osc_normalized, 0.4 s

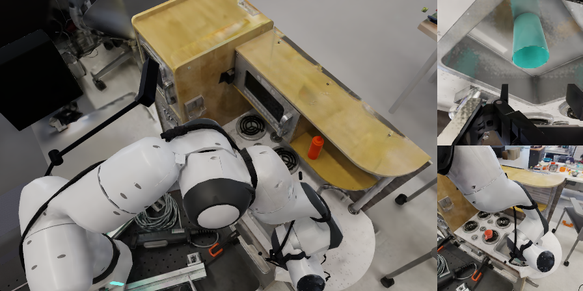R 554 -186 51, 39 47 -79, -76 65 1, 66. Camera 181 -303 1152, 27 42 -86, 84 -54 0

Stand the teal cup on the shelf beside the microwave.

[0.029, 0.035, -0.206, 0.000, 0.000, 0.000, -0.51]
